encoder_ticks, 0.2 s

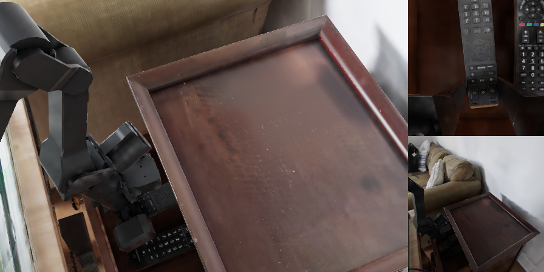R joints 17 128 23 35 5 13, 253 61 155, 35 2 -94, 4 -100 0, 42. Camera 236 -339 1013, 18 50 -85, 94 -34 0
2238,3506,2313,2447,2106,2200,42

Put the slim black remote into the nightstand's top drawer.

2236,3552,2320,2496,2107,2197,0
